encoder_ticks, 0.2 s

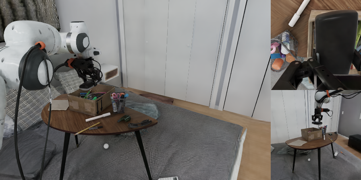R joints 8 28 10 -76 -7 110 18, 707 185 186, 15 1 -99, -3 100 0, 63. Camera -92 -462 584, 83 38 -40, 41 -91 -1
2138,2363,2156,1179,1973,3304,2248,63

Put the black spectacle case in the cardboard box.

2168,2501,2148,1351,1954,3257,2283,23
